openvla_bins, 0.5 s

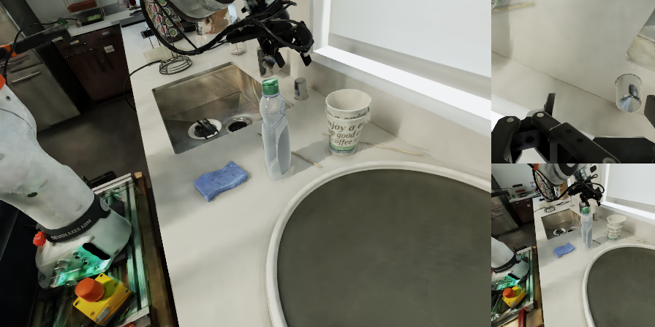R 133 -263 642, 53 57 63, -61 -25 75, 87. Camera 415, -18 -72 -67

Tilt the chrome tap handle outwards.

115 98 173 167 146 116 255
